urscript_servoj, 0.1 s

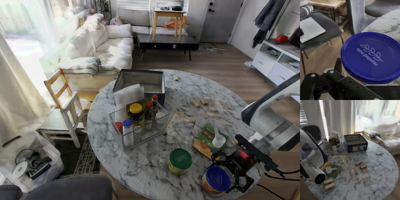R joints -14 26 -5 -144 78 110 9, 386 83 41, 15 90 -41, 99 -17 -2, 88. Camera 380 449 609, 58 -51 -63, -62 -78 6
servoj([-0.2524, 0.4587, -0.0814, -2.5070, 1.3554, 1.9212, 0.1636])
rq_move(1)

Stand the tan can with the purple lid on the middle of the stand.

servoj([-0.2365, 0.5023, -0.0620, -2.4864, 1.4032, 1.9562, 0.1254])
rq_move(115)
